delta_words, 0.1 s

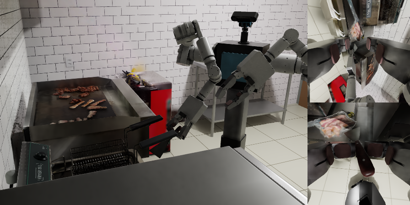R 94 774 1506, -60 76 -27, -40 0 91, 0. L 340 480 1333, -70 70 -15, -69 -71 -15, 68. Base. Camera 1069, 0 34 94, 100 0 0

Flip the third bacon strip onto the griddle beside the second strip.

R right 8 down 48 away 10 cw 5 L right 0 tipaway 0 open 3 B500500500
